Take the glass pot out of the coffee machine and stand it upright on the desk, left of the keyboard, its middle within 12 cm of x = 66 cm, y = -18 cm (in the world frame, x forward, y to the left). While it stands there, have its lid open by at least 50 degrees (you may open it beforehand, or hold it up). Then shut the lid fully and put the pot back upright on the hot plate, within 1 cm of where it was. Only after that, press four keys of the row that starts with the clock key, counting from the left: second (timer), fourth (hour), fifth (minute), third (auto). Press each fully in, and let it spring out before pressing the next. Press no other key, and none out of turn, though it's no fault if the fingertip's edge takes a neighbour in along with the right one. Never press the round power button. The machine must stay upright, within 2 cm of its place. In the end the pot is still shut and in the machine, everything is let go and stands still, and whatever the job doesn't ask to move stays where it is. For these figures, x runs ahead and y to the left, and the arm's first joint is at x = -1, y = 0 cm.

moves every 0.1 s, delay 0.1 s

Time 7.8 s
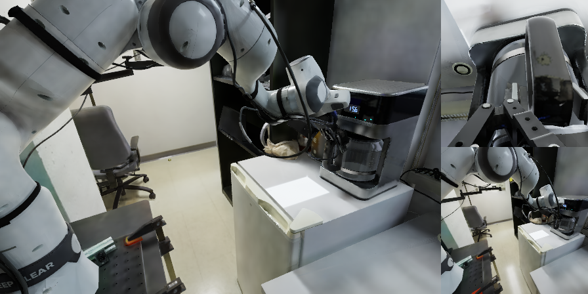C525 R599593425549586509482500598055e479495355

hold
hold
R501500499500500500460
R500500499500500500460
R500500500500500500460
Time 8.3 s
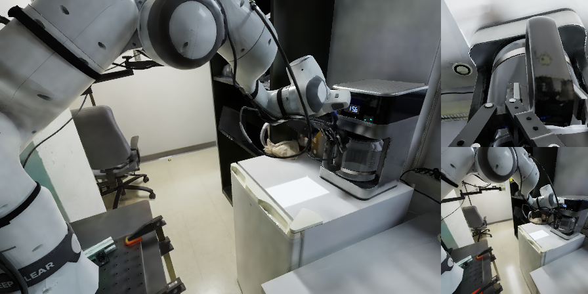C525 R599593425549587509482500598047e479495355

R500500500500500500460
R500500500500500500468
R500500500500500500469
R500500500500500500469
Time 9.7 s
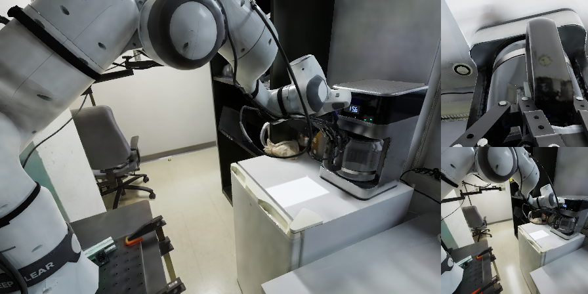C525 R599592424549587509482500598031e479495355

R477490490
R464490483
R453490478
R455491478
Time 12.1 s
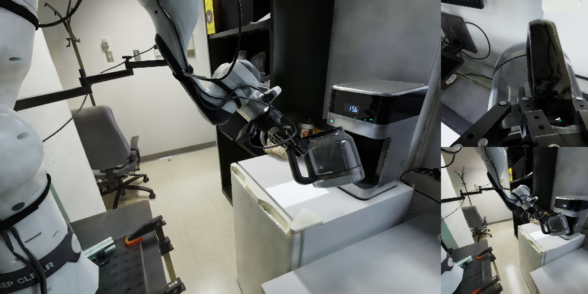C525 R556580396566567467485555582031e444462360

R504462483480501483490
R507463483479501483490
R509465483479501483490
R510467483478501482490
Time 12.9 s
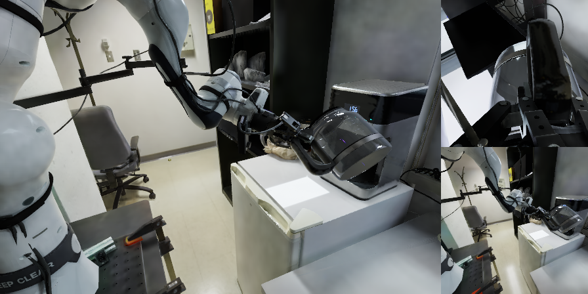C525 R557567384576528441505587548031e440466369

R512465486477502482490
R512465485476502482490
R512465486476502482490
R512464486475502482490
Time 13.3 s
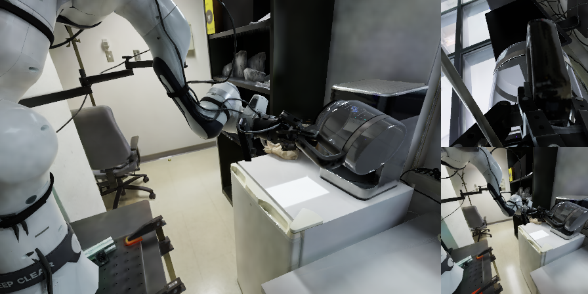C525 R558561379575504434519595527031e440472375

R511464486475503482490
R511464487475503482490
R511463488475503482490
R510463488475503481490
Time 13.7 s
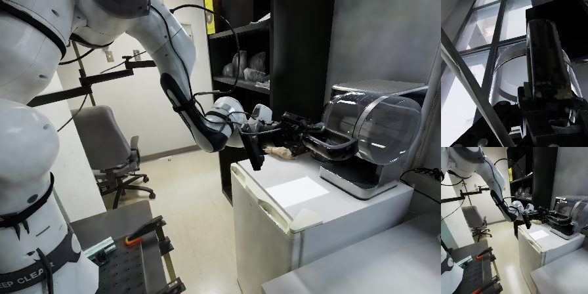C525 R560556372570479432531595503031e441481382

R510463489475504481490
R509464490476504482490
R509465491477504482490
R509467493479503484490
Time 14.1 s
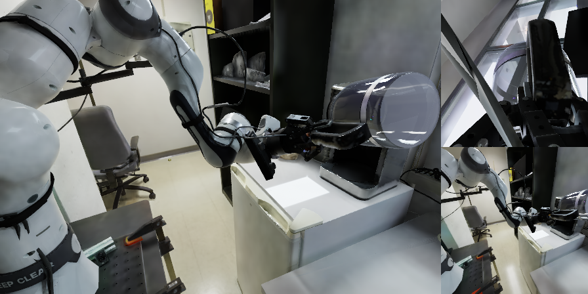C525 R562550366561455435543588479031e444492387

R508469495481502485490
R507474499487500489490
R506478502492499492490
R505480504495498495490
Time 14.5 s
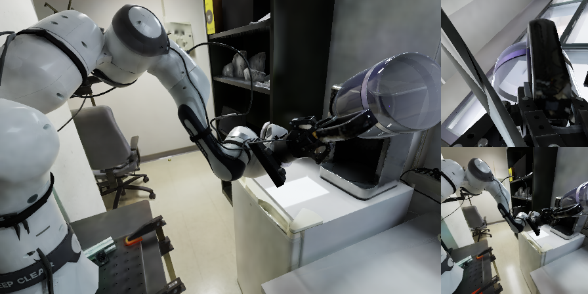C525 R563547364553439441550579464031e446501390

R505480504497498496490
R504480503498498496490
R504481502498498496490
R503484500498498497490
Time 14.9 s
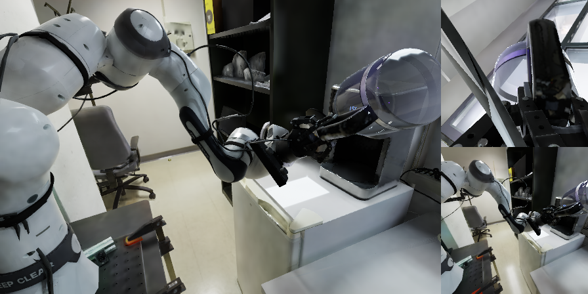C525 R563545365552437443552577462031e446503390

R502490499
R500495499
R498499499
R498500498
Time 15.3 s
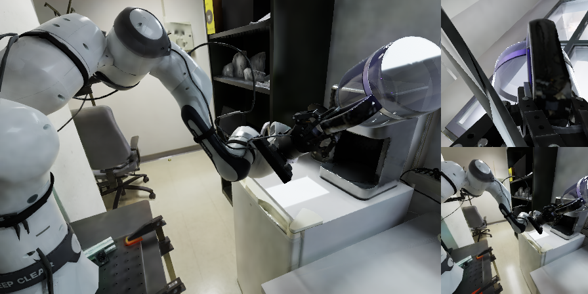C525 R565542365551434444554575461031e447502390

R497500498
R499504496505499502490
R500508495509499505490
R503513492515499508490
R506519489520499511490
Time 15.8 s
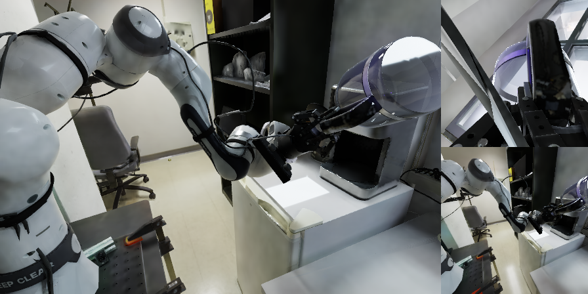C525 R564542365552436443554576464031e446501389

R508523485525500513490
R508525482528501514490
R508526481529501513490
R507527481530501513490
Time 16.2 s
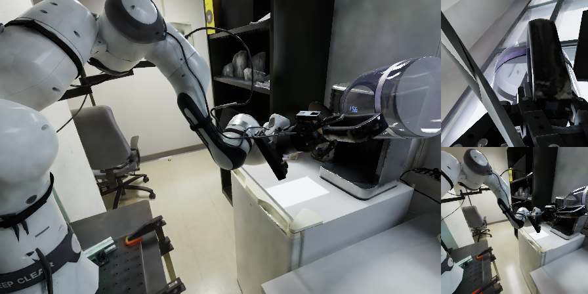C525 R567547363559454433546587481031e447493386

R506528483530501512490
R505528484530501511490
R504528486530501510490
R504529488530502509490
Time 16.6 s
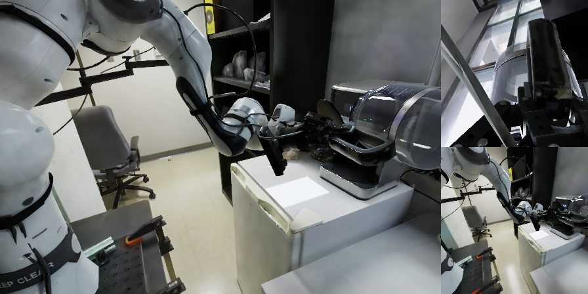C525 R569553358562480424537593505031e448483379

R504530490530502509490
R504531491530502508490
R504533493530502507490
R503534494530503506490
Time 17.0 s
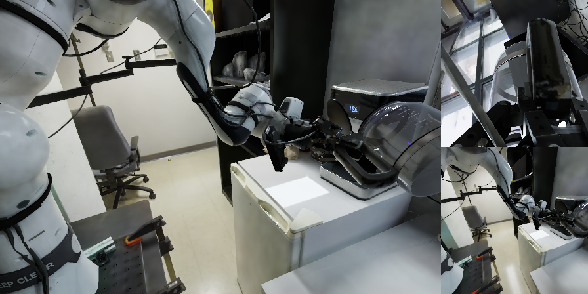C525 R572560354561506421531590530031e450476372

R503535496530503505490
R503536498530504504490
R503538501530504503490
R503539502530505502490
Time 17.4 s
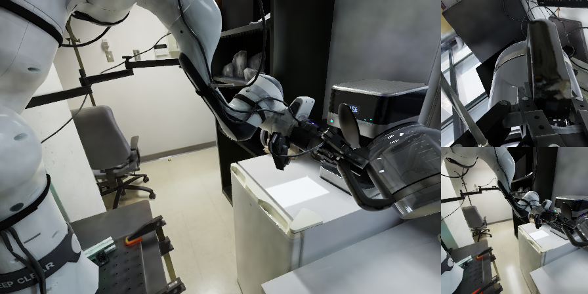C525 R573570352558530424529579554031e453471365

R503541504530505501490
R503543505530506500490
R503545507529507500490
R503547508529507499490
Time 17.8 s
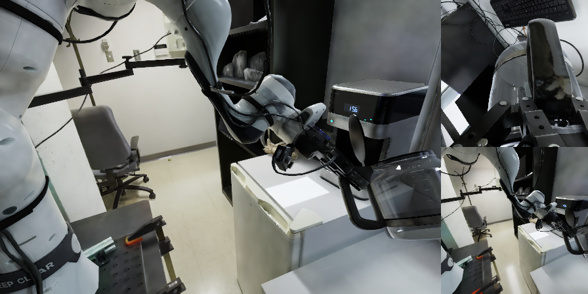C525 R574582350554550432533562572031e457470360

R504550510528508498490
R505553511528509497490
R505542510520507498490
R506543511520507497490
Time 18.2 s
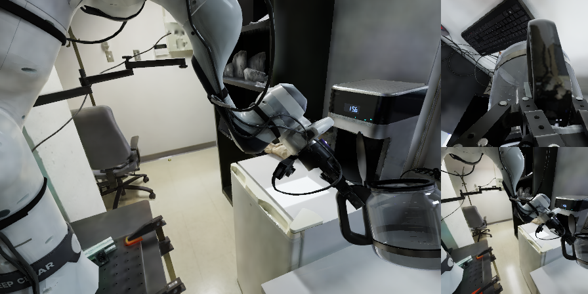C525 R574594350551565443540540582031e461472357

R508545513521508495490
R508537513518506496490
R509541511518506496490
R512544511519507495490
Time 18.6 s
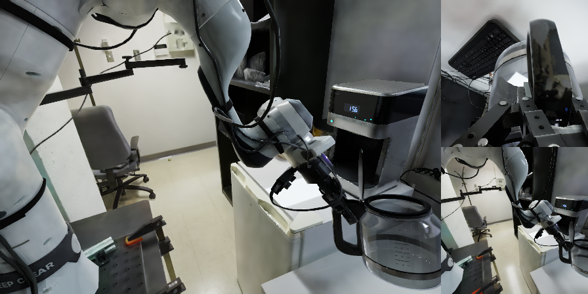C525 R573605351549572451547524585031e465476357

R513538511517506495490
R515542509515506495490
R516544509513506496490
R516543510512505497490
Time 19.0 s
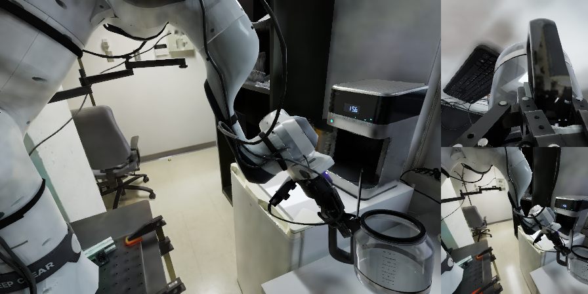C525 R572616352548577459555510583031e469481357

R516542510510503498490
R515537510508503499490
R514532510507502500490
R513527510507502500490
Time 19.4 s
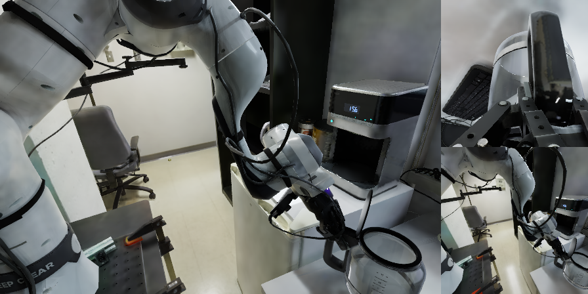C525 R573627352547580462559504581031e473488358

R513523511507501502490
R512520510508501503490
R511518510508500504490
R511517508507499504490
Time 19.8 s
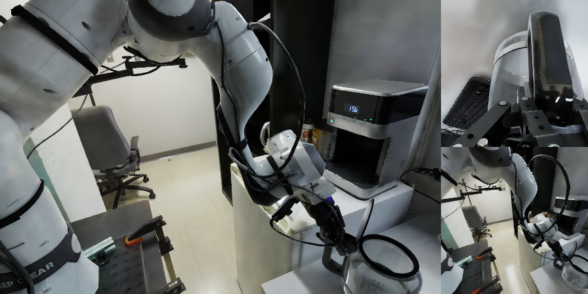C525 R573632352544582463561502579031e476491357

R510515508506498504490
R509515509506498504490
R509515510507498504490
R507515510506498504490
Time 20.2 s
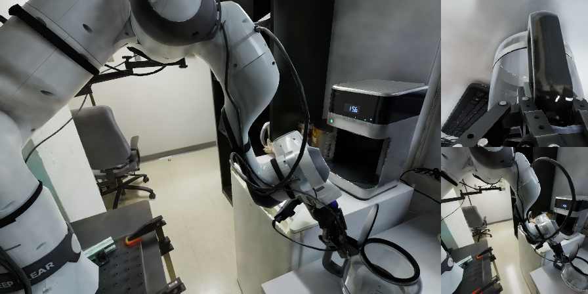C525 R574634352541585466562502579031e478492354

R506515509505498503490
R504514509504498502490
R504513508504499502490
R504513509504499502490
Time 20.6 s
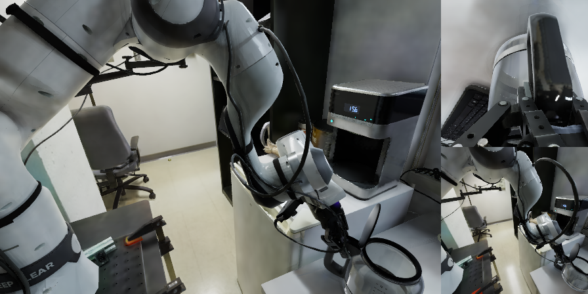C525 R575634352540586467561501579031e480493352

R504513508504499502490
R504513508503499501490
R504511506503499500490
R503507503
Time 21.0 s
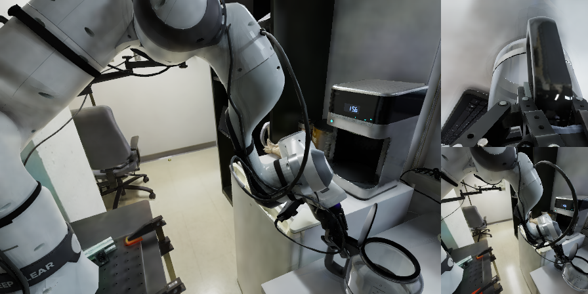C525 R575636354539587469561501579031e480494351

R502504501
R500504500
R499504499
R498503499
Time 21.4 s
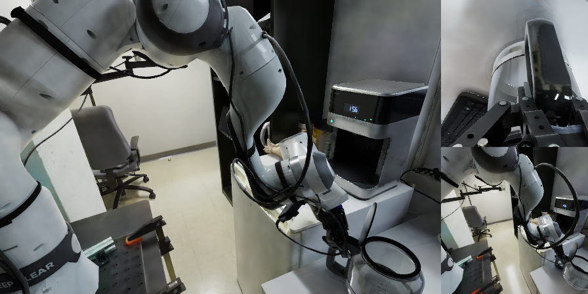C525 R576636355539587471561499580031e481495351

R498503499
R498503499500500500522
R498504499500500500522
R498504499500500500522
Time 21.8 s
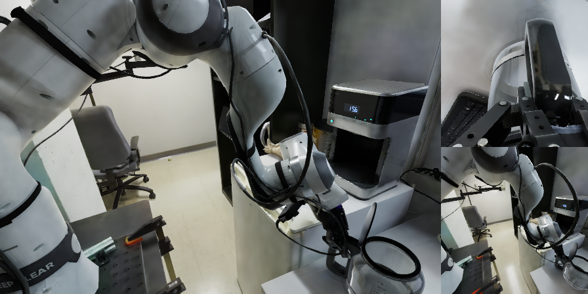C525 R576637355539587471560499580035e481495351

R498502498499500500514
R499498498499500500505
R500495498
R500494499
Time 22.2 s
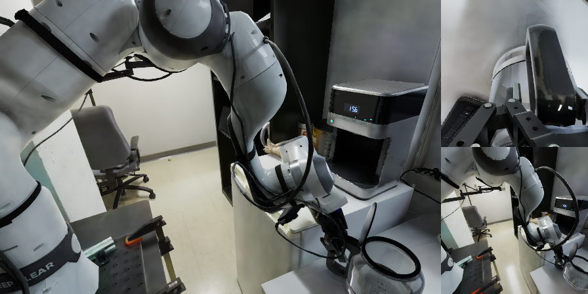C525 R576639355539588472560499580053e481496351

R499495499
R498495500
R498496500
R497496500
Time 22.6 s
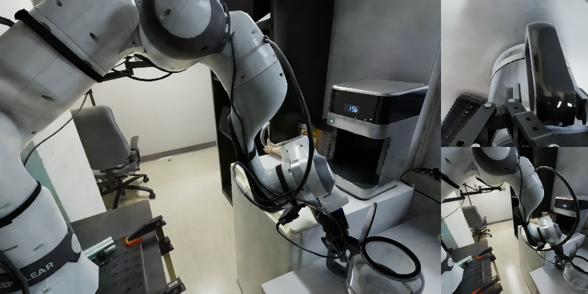C525 R576638355539587472560499580053e481496351

R497497499
R499498498
R502499496498500500500
R502499495
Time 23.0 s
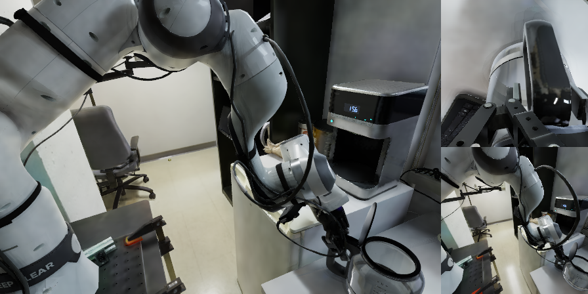C525 R577637355540587472560499580053e481496351

R502500496
R501500497
R501500498
R501500498
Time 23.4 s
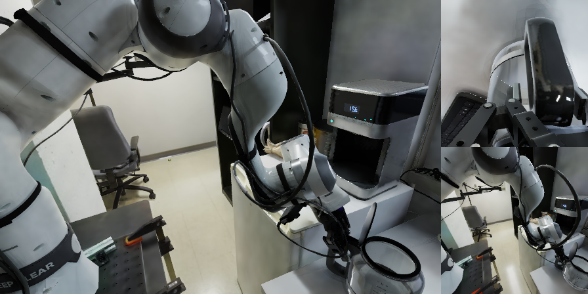C525 R577637354540587471560499580053e481496351

R501500498
hold
hold
hold
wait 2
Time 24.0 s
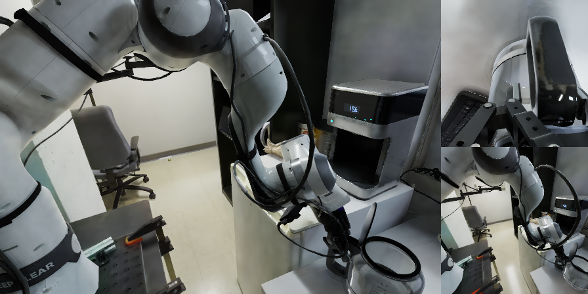C525 R577637354540587470560500580053e481496351

hold
hold
hold
R500501501500500500460
R500501501500500500460
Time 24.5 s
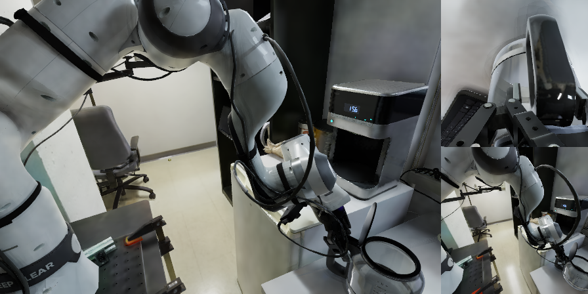C525 R577637354540587470560500580051e481496351

R500501500500500500460
R500501500500500500461
R500501499500500500469
R500501499500500500469
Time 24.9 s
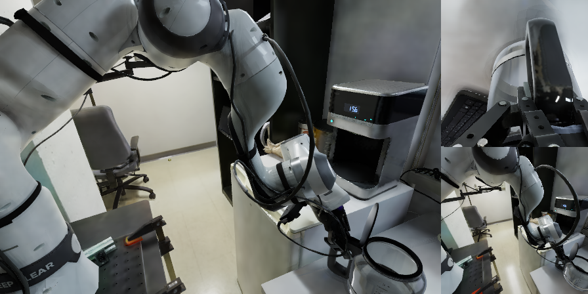C525 R577637354540587470560500580031e481496351

R500501499500500500469
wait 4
R500493499
R500484499501500501490
R499469499502500503490
R498454499503500504490
R496437500505500506490
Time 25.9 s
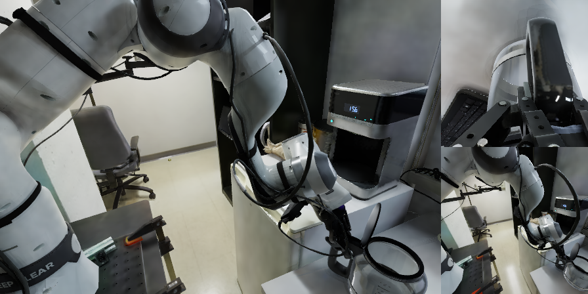C525 R578635354539587470560501580031e481494350

R493425500506499507490
R489415502507498509490
R485410504508496511490
R485431504506496508490
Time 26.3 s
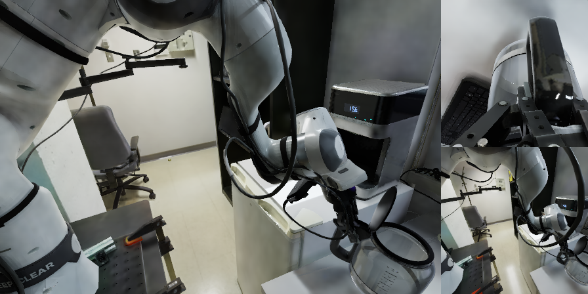C525 R579619354532592476560500580031e478483341

R482431508508493511490
R478430511509491513490
R476425517511488517490
R476418520511486517490
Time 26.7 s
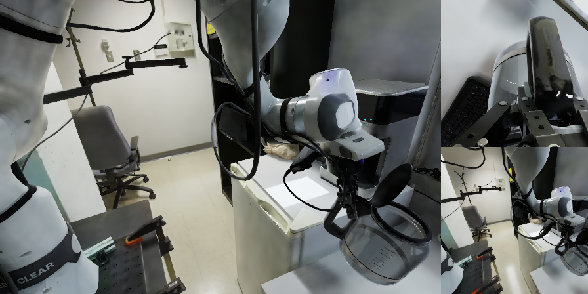C525 R575602357520597485555501583031e473472332

R477428526508485512490
R480442532505485506490
R481456536502485503490
R486470527501490501490
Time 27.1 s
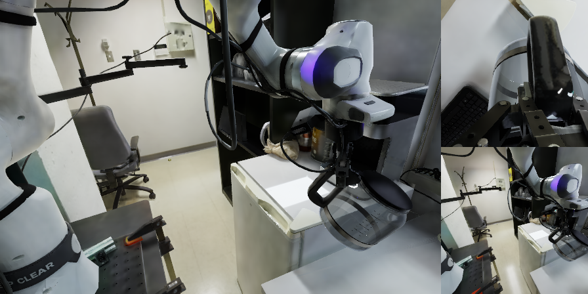C525 R568585366507600496543501591031e466464327

R486479528500491497490
R487484530498490493490
R485487536497489490490
R489486529498491490490
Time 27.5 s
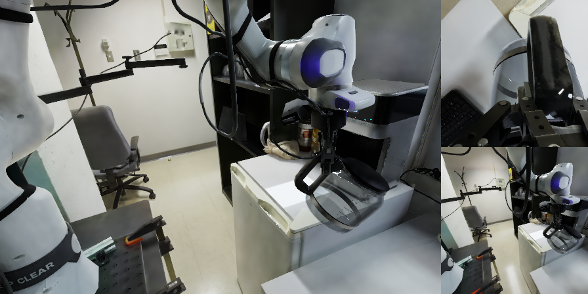C525 R562583376506600497532501595031e464463329

R490487531498491487490
R491487531498490485490
R490489535498489483490
R493487527499493486490
